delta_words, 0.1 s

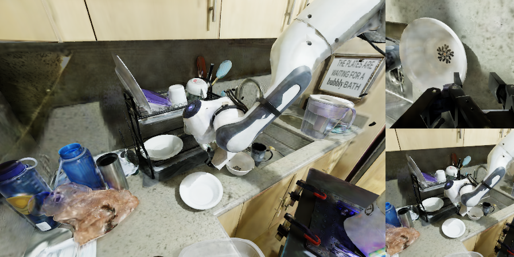R 134 471 491, 41 87 26, -74 49 -46, 38. Camera 725, -1 51 86, 100 1 0

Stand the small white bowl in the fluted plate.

R right 25 down 35 away 11 tipleft 1 open 1
